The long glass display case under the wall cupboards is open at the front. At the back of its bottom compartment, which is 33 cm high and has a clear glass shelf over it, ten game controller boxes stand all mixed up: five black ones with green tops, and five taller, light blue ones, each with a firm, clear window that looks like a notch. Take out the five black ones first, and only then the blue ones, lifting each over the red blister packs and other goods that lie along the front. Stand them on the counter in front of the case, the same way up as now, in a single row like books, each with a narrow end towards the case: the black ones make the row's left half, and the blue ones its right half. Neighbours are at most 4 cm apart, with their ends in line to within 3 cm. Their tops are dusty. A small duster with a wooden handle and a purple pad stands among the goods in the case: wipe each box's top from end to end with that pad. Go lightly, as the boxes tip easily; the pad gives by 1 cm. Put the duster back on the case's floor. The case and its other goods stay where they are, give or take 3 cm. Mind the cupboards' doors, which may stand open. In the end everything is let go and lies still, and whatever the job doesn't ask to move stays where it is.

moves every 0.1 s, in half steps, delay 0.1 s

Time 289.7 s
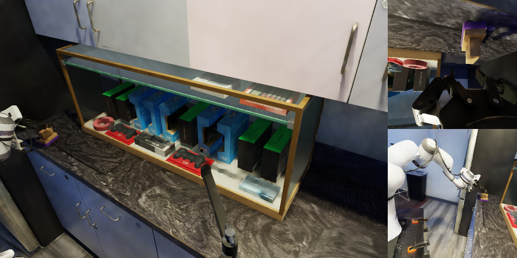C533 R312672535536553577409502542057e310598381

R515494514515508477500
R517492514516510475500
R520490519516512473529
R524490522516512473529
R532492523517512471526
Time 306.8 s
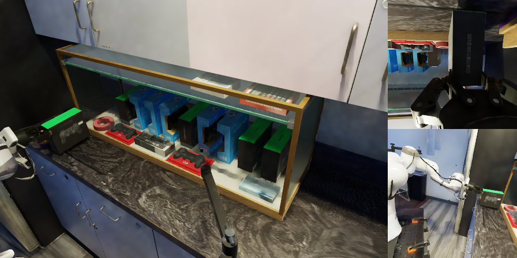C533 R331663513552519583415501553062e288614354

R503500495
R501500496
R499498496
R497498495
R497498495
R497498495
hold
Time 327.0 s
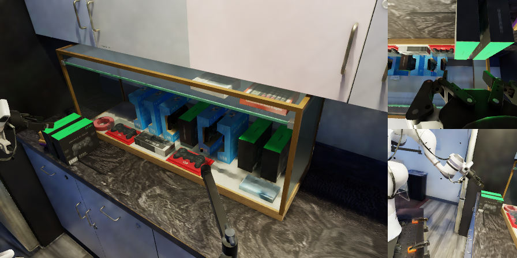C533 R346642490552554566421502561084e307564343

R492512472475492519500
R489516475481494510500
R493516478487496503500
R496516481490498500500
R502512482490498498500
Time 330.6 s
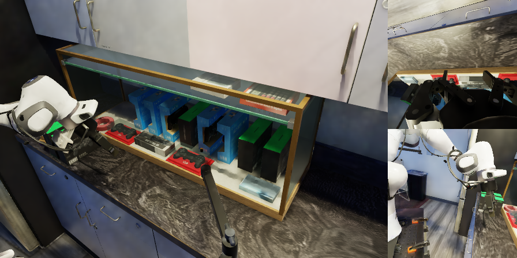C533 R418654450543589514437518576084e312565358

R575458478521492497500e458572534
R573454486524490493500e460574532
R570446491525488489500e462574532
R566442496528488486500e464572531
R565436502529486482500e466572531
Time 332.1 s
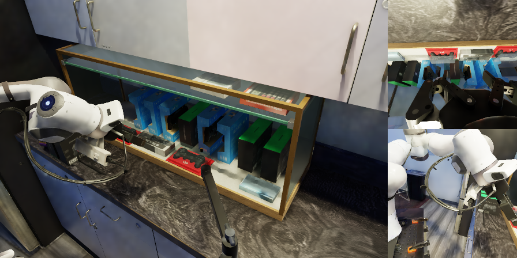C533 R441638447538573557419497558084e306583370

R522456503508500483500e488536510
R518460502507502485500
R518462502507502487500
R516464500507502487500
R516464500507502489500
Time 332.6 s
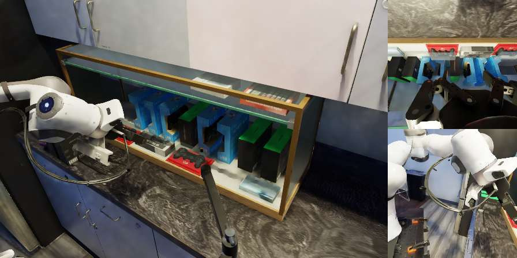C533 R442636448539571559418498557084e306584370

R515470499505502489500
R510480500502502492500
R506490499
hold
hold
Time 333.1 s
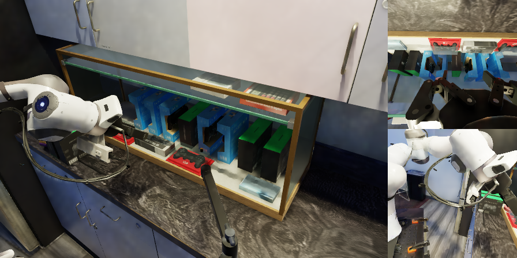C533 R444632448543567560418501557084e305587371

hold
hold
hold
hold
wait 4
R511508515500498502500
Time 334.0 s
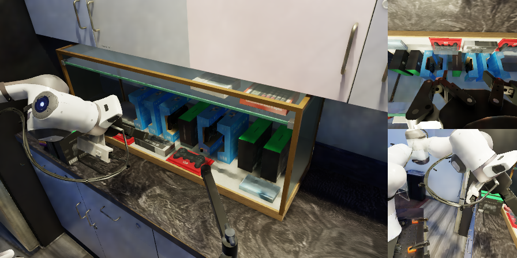C533 R444632447544567560418502558084e305588372

R524512530499494504500
R552524561499490504500
R576534589500486502500
R598548618505484497500
R611558638508484494500
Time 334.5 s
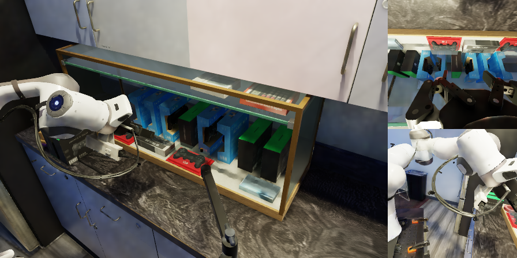C533 R450636454540568561417500555084e312589379

R605562644512490490500
R597564645515494489500
R580558629515502487500
R569556614512508484500
R553552592508512483500
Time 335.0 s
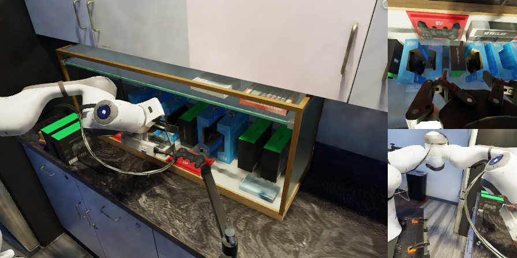C533 R467646477538561570414495551084e331594394

R543548575503514484500
R530536548501512488500
R521526527500510492500
R515518514499506494500
R513514505499506494500
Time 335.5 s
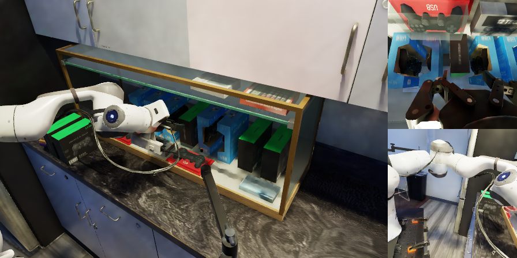C533 R472651488544556570416498555084e337602399

R512512503499506496500
R510514502497506495500
R506514501
R504512501
R502508500
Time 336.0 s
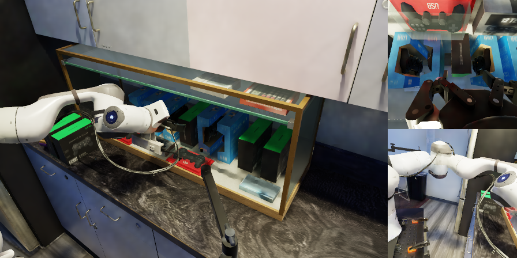C533 R473652488547555569418499557084e337604400

hold
hold
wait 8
R506502510502498500500
R512508519
R518514529504498499500
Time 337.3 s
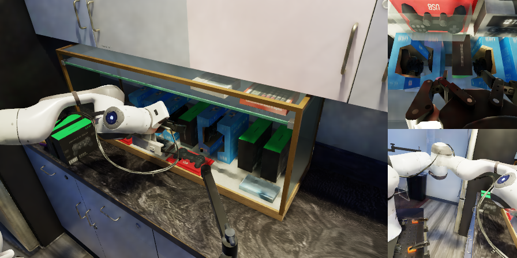C533 R474653489548555568418500557084e338605400

R525520534
R529526537505500497500
R530526540505500495500
R530528541505500495500e542526514
R530528541503500495500e544524514
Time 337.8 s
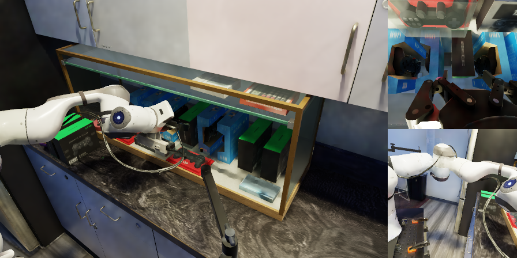C533 R477655494547554570418499557084e343607402

R530528541503500495500
R529524543505500495500
R526522539505500495500
R525524536503500495500
R520524529e538514506
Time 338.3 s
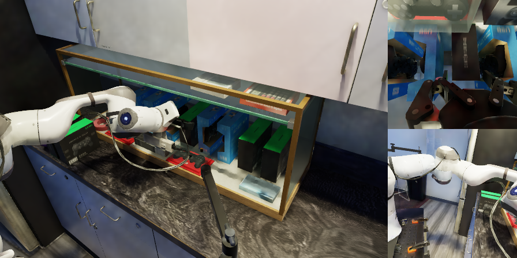C533 R482657501548552571418499557084e350609404

R517524526e534508505
R510520519
R506514512
R503512507
R500512502
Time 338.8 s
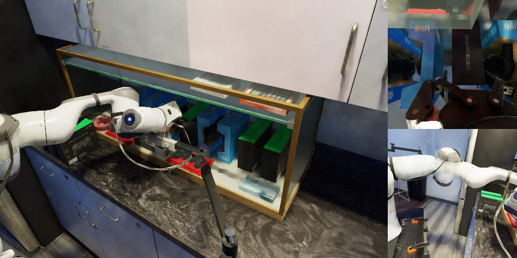C533 R484659504549551571418500558084e354611405

R500512502
R500514500
R500512500
R500508500
hold
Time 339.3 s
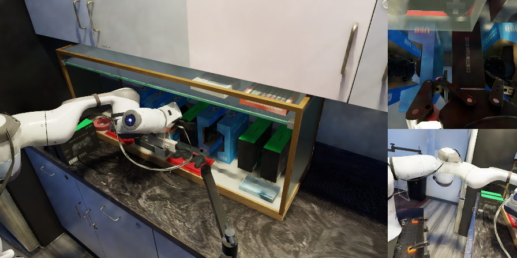C533 R484660504549551570418500557084e355611405

hold
R500496502
hold
R500498500502500500460
R500498500502500500460
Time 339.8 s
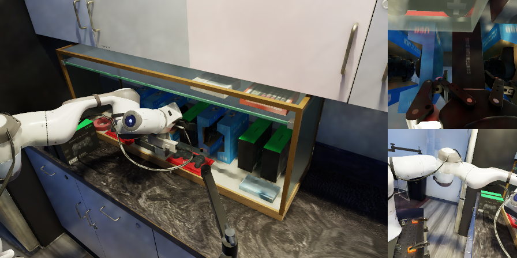C533 R485660504549551571418501557082e355611405

R500498500502500500460
R498498500500500500460
R498500498500500500460
R498500498500500500460
R498500498500500500460
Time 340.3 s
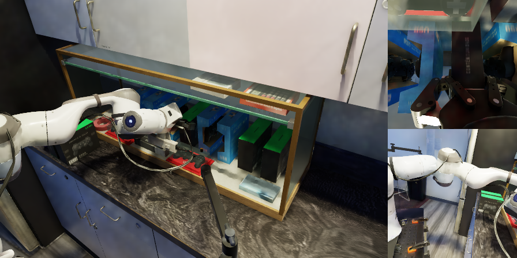C533 R485660505549550571418500557063e355611405

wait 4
R497484495505500497490
R494466490510500494490
R489450485512500492490
R484436480512502490490
R479426477512502490490
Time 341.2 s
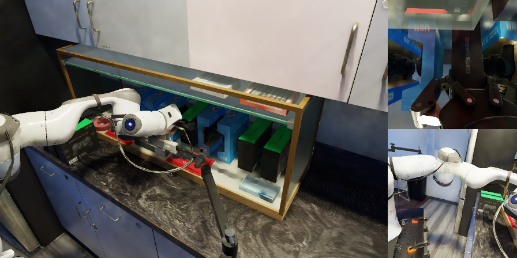C533 R485658504550546573418500557063e354611405

R475424474512502492490
R472426471510502494490e450460485
R470428469508502494490e451458483
R469428466507502495490
R467426464507504497490
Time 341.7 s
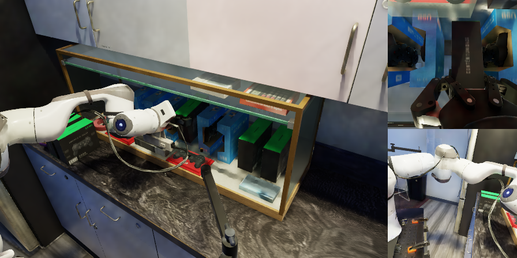C533 R482649500553540575419500558063e347607403

R466428462504504499490
R464430461
R462434459500504500490
R461436456
R459438454496504501490
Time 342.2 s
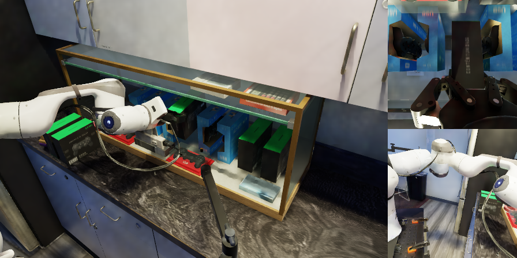C533 R477641494555538574420500560063e340600400

R459440454495504503490
R457442454495506505490
R457444454497506505490
R456446451497506505490
R454446451496506507490
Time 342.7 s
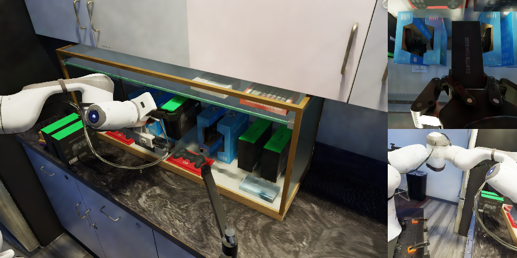C533 R470636487557542571422502562063e333593395

R454450451496506507490
R451450452496506507490
R451452454496504507490
R449454454496504507490
R448456456496506507490
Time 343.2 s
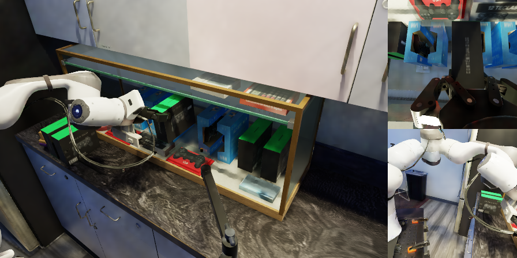C533 R462633479558547567423504564063e326585388

R446458457496506507490
R445460463496506507490
R444460467499504506490e459466444
R443460471501504506490e459470446
R445460473501504504490
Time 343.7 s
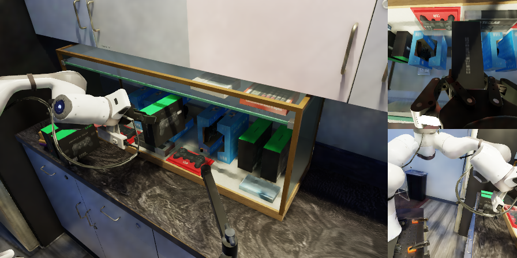C533 R452632473557552564423504564063e320579380

R444460477501506504490
R443460481501506504490
R441460487503504503490
R441460491503504503490
R461458491506504501490
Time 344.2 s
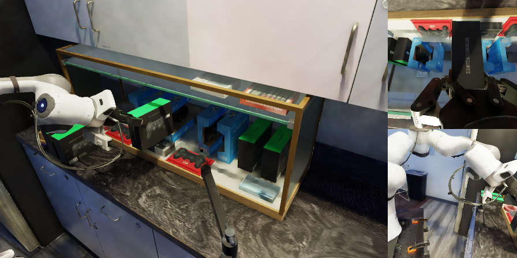C533 R440633471555556562423505564063e314576372

R481456492506506501490
R499456494506506501490
R510454494506506499490
R511452496508506500490
R509452498508506500490
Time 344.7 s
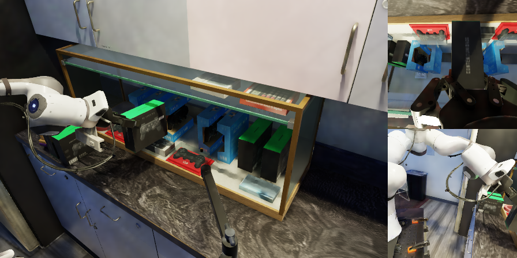C533 R436633470555556562423505564063e312574369

R504460499506504499490
R500474502
R495488503
R498498502
hold
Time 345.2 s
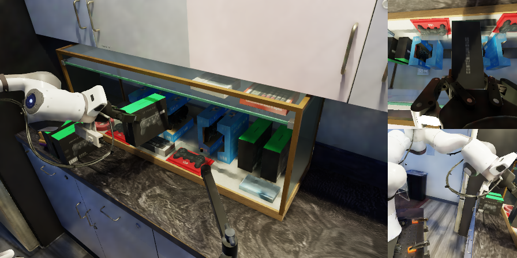C533 R437628470556554563425502566063e312573367

hold
hold
R467506501
R432510503498498500490
R381520510500496500490
R345528514500494502490
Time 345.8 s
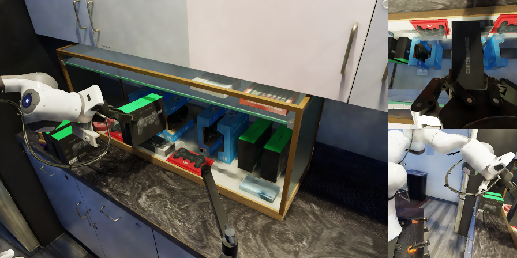C533 R432628470556554563424503565063e310573365

R328540517502494502490
R328546517502492500490e451514427
R344552518502494500490e455524445
R363556518502494498490
R380562522503496497490
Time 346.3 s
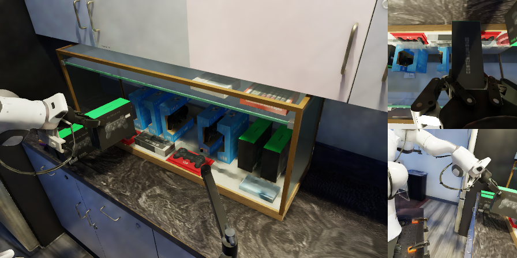C533 R399635475551554567420501561063e301574352

R391568529505498495490
R399578539506498493490
R405588548508500492490
R426594547508502492490
R447598544508504492490
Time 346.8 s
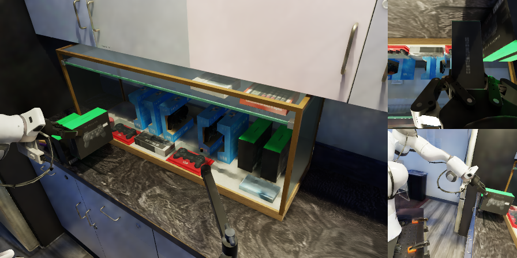C533 R373648479548553570417499556063e296580348

R480594534506504493490
R500586527506506493490
R516572520504506493490
R519564515503506495490
R524548512503506497490
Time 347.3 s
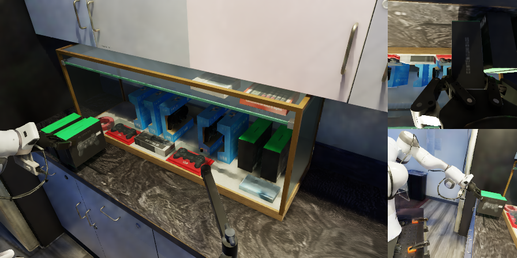C533 R364661483548551572417500556063e291593350

R526534510502506498490
R529524509
R529522509
R529520507
R530522505
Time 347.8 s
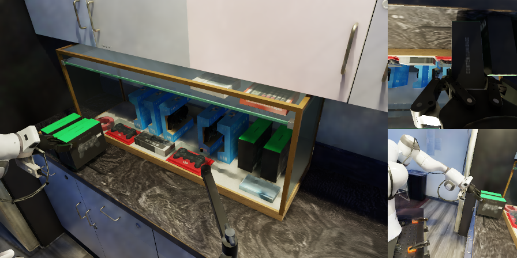C533 R363664484549549572417500556063e290597351

R526520504
R518516504
R505510503
R497504503
R494500501
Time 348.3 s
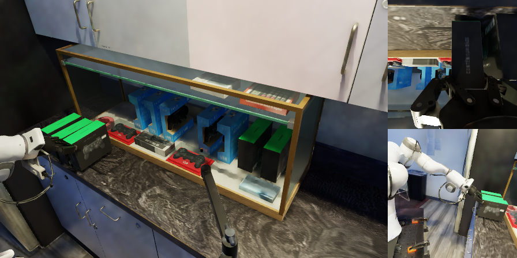C533 R368667485551549571419500559063e290600353

R494498499
R497498497
R498498498
R499498496
R499496496
R499496496
R499496496
R499498496
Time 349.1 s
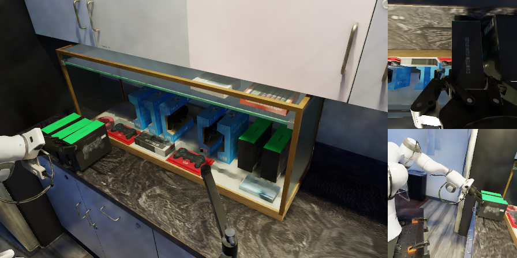C533 R367667485551549571419500558063e290601353

R497498495
R497500495
R497500495
R499500494
R501500494
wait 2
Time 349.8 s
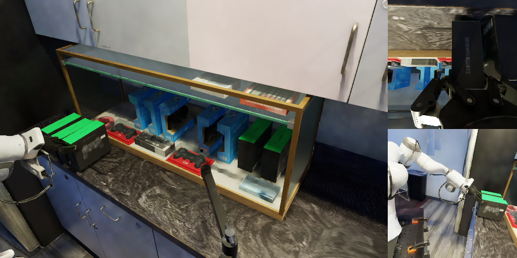C533 R367666485551549571419500558063e290600353

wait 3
R500508502
R498516500
R498524500
R498528498
R500526500
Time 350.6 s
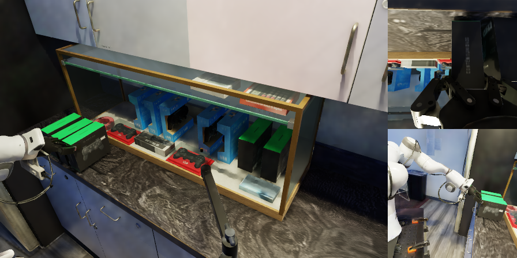C533 R366668484550551570419499558063e290600353

R504520501
R505514503501500494514
R505510505501500494507
R505508505503500495507e490540498
R505508505503500495500e490538498
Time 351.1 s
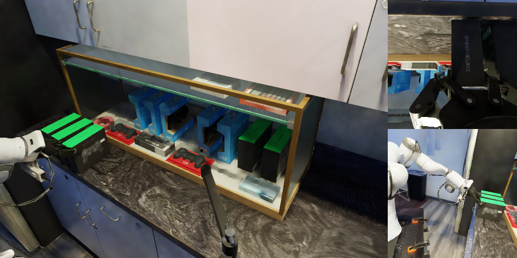C533 R366670483549551570418499558069e289601352

R505508505503500495500
R503508507
R500506508
R499504506
R499500504
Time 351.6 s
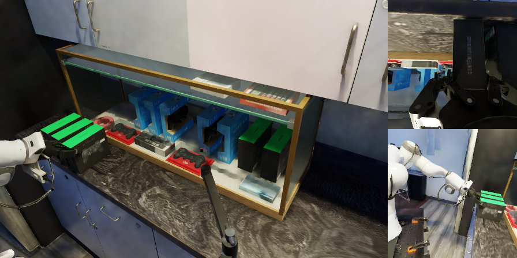C533 R367671484551549571418502558070e288606352

hold
R487496485504500499500
R476494468509500496500
R464496449515500489505
R458494431520500482505
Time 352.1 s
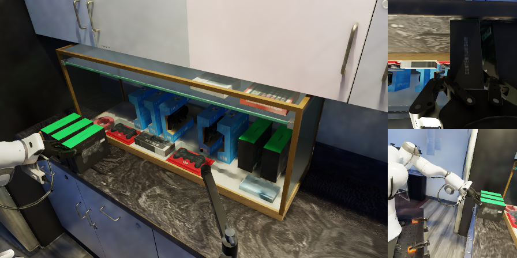C533 R365671483550547572418499558070e287608349

R465494427521500480500
R473496428519502480500
R510496428511506486500
R540496429503510495500
R586494427490514506509
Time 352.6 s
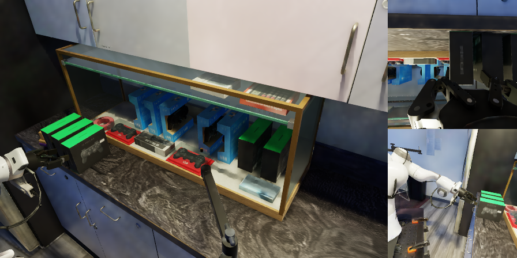C533 R357671473552536577417499556075e283618336

R614496423480516516509
R627498426474514525506
R632500425471514530500
R640504425466512533500e520378548
R652508427462510534500e532362575
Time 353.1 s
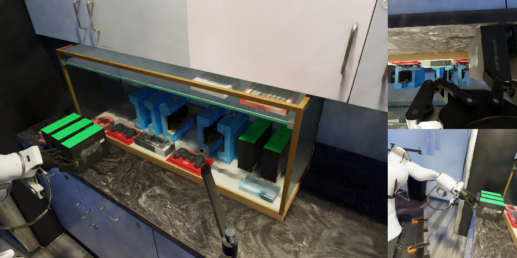C533 R378668464554547570422496563084e283616336

R668510435460510532500
R681512442460508532500
R685512453465506527500
R684510463468504524500
R682508475474500517500
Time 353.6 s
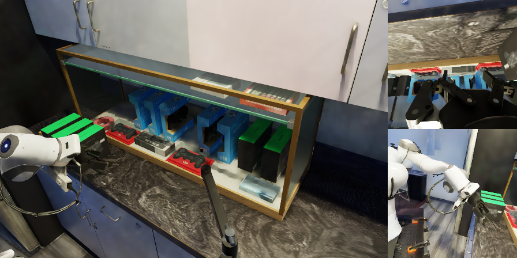C533 R410667456549567556427496568084e290604354

R679506487477498513500
R679504497482494508500
R682502504485494503500
R684502504490492500500
R684502504492490498500
